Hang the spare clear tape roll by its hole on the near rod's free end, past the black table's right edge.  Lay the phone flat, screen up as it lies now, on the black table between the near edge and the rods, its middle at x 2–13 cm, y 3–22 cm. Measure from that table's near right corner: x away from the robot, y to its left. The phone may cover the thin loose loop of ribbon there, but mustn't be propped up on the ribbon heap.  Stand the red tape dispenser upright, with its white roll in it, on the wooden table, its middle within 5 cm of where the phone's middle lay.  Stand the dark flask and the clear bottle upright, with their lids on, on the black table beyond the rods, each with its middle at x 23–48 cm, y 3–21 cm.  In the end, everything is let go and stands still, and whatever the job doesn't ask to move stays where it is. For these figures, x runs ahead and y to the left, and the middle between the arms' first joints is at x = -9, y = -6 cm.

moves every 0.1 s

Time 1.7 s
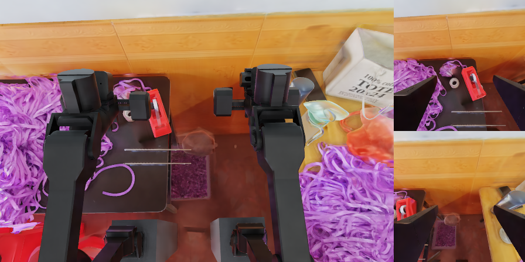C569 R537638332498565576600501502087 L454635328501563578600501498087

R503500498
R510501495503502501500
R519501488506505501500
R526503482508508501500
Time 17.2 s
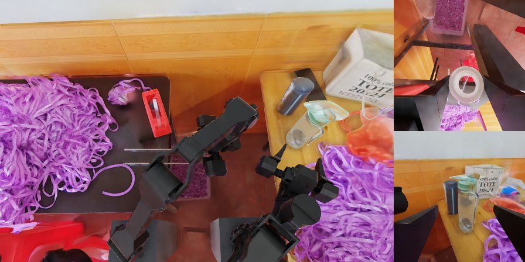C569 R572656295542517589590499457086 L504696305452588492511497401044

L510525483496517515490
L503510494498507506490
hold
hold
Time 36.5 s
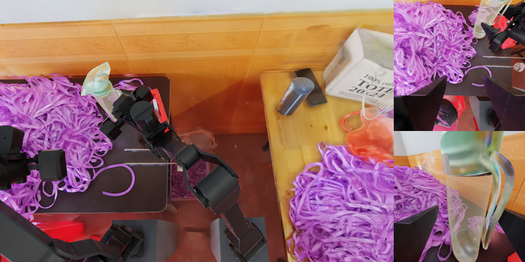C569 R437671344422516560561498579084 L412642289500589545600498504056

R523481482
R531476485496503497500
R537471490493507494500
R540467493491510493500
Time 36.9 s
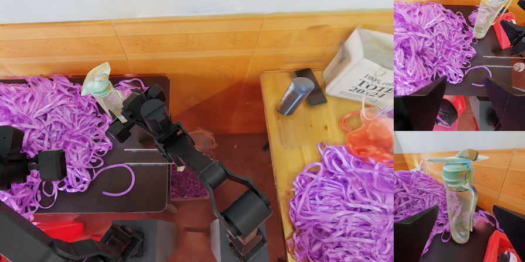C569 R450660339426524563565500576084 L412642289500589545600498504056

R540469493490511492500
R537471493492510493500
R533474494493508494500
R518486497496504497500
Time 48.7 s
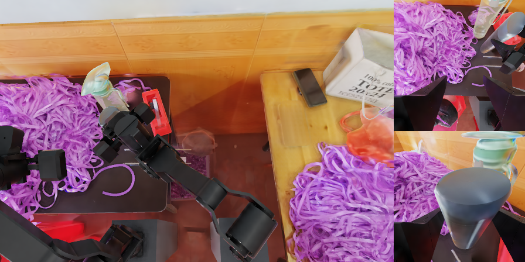C569 R440668325430540559564499577062 L412642289500589545600498504056

R496509504
R498507502
R499507501
R500506501
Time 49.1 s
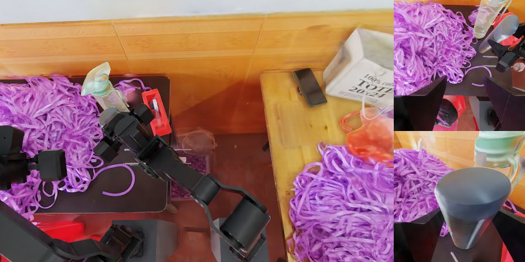C569 R439671326430540559564499577062 L412642289500589545600498504056

R500504500
R500501500500500500523
R500500500500500500523
R500501499500500500520
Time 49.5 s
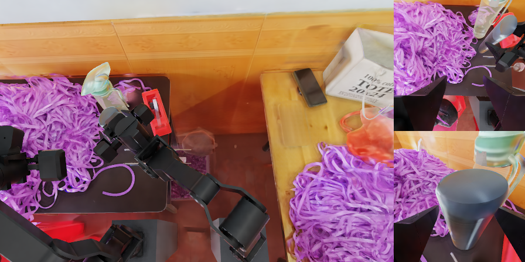C569 R439671326430540560564499576084 L412642289500589545600498504056

hold
hold
R500503500
R501502501
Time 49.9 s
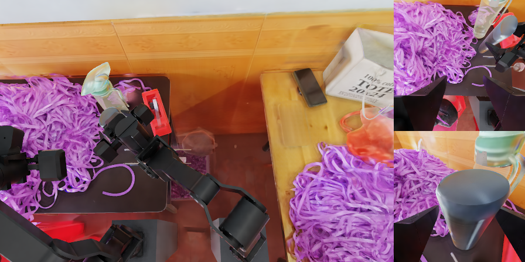C569 R439671326430540559564499577084 L412642289500589545600498504056

hold
R507494493
R514486487
R521481482
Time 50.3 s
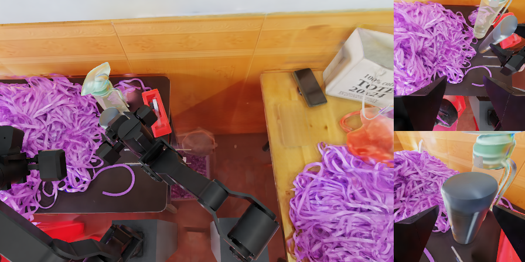C569 R443667323430540559564499576084 L412642289500589545600498504056

R524479481
R531474493498502496500
R537471505497503493500
R537469513497504493500
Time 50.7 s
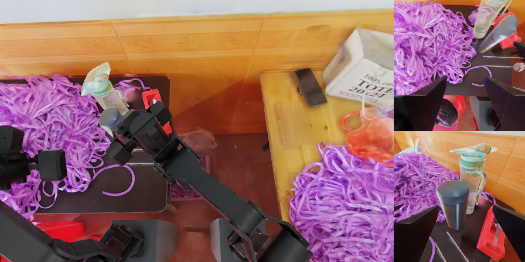C569 R456657322435546560567497574084 L412642289500589545600498504056

R534474513497503493500
R519484508498502496500
R506494502
hold
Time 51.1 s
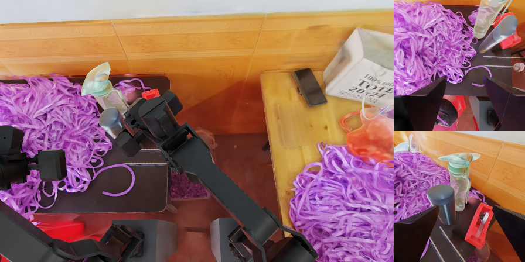C569 R462651324438550560568496573084 L412642289500589545600498504056

hold
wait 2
R502501504500501499500
R509503515499503498500
R519506530499507498500
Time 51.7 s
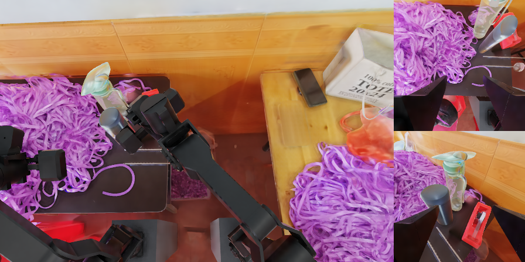C569 R465652328441551562570495571084 L412642289500589545600498504056

R531510544498510497500
R543514554497512496500
R558516562496515496500
R573521566495517496500
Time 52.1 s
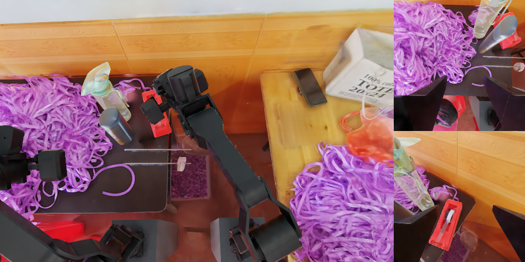C569 R484659350456557569582494557084 L412642289500589545600498504056

R587524565494519496500
R600528560493520496500
R611531552493520497500
R619534541493520499500
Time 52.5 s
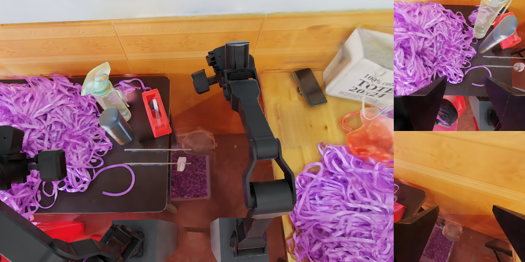C569 R526671373479566572594495532084 L412642289500589545600498504056

R623536528493519500500
R621537515493519500500
R616536502494517501500
R606533492495516501500
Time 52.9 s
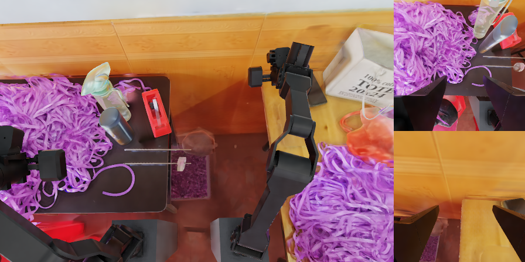C569 R573686377497572569600498507084 L412642289500589545600498504056

R593529486496514502500
R575525484497511502500
R554519485498508501500
R531511490499505500500
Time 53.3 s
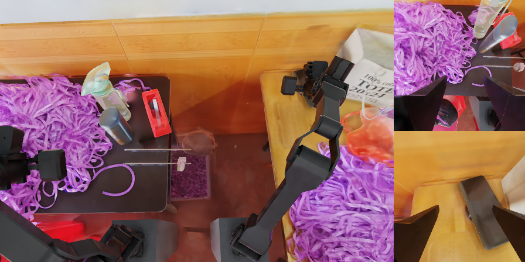C569 R601695371505575566600500493084 L412642289500589545600498504056

R511503497
R502499500
hold
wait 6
R500506499496499501500
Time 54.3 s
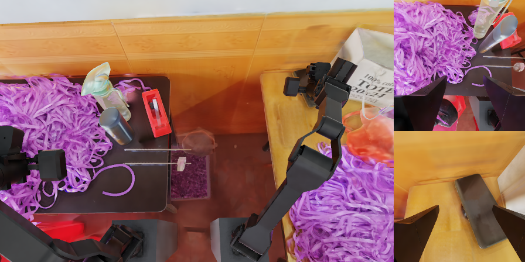C569 R602696371505576565600500492084 L412642289500589545600498504056

R500512497493499501500
R500516495491500501500
R501514495492500501500
R501512497494500500500
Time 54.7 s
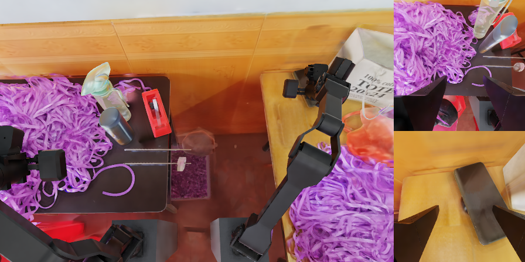C569 R602701369504582557600501493084 L412642289500589545600498504056

R501513498496500500500
R500513499
R500512499
R500509500
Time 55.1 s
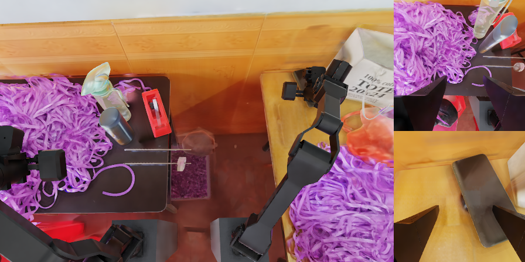C569 R602706369504583555600500493084 L412642289500589545600498504056

R500507500
R496504495
R492505490
R490504488
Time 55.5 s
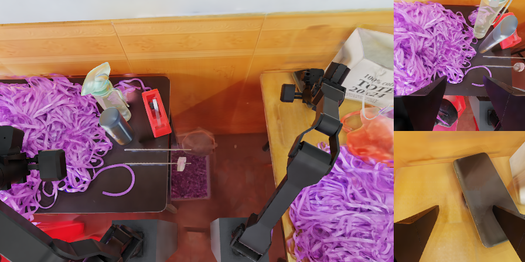C569 R601706367504583556600500493084 L412642289500589545600498504056

R490504488
R490504487
R490505487
R489506487
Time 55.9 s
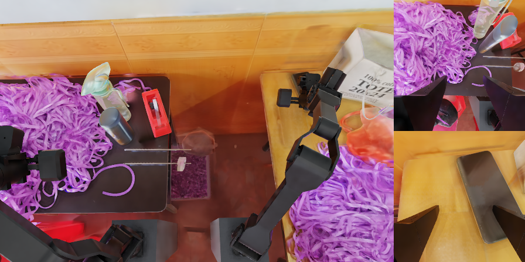C569 R597706362504583556600499493084 L412642289500589545600498504056

R489504487
R489505487
R489504487
R490504487
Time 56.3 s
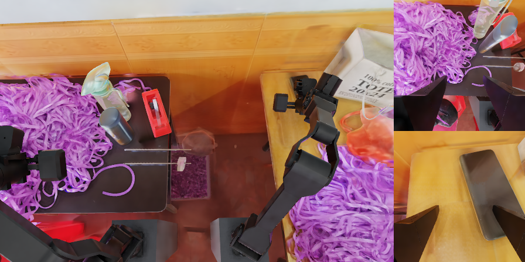C569 R594706358504583556600499493084 L412642289500589545600498504056

R490504487
R493495492
R498485496
R505483500497497501500
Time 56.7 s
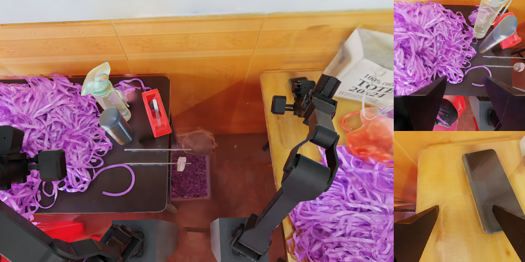C569 R592703355503584554600500493084 L412642289500589545600498504056

R511485501497494500500
R514490501496492500500
R513492501495492500500
R515491501495492499500
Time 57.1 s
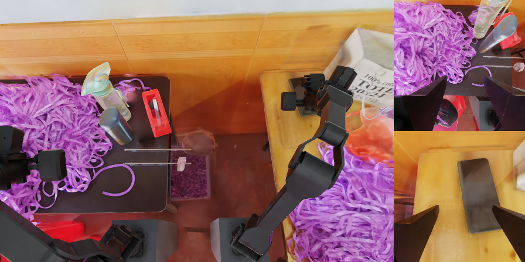C569 R597698356498587550600500504084 L412642289500589545600498504056

R514491501496492499500
R513491501497492500500
R512493501496493500500
R506496500498496500500
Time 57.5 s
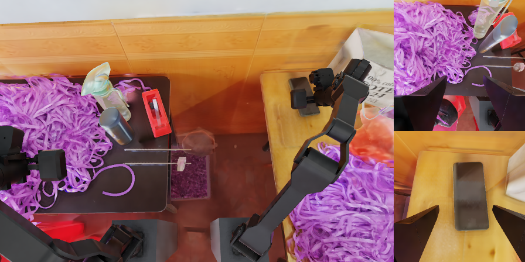C569 R602695357493589546599501514084 L412642289500589545600498504056

hold
hold
hold
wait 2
R502506503
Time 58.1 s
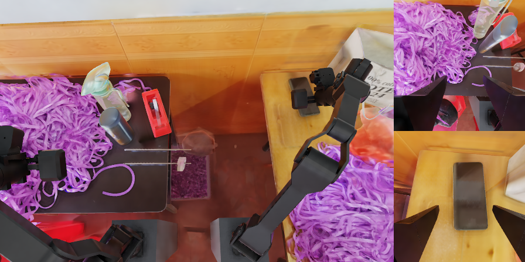C569 R602695357493589546599500515084 L412642289500589545600498504056

R504511505500501500500
R505514506
R504512507500502500500
R504511506
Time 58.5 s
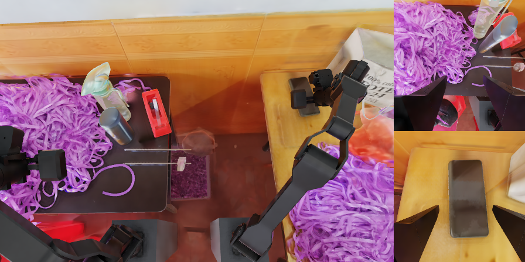C569 R604700359493589546599501513084 L412642289500589545600498504056

R503511505
R503513504
R503514503
R502515503500501500500
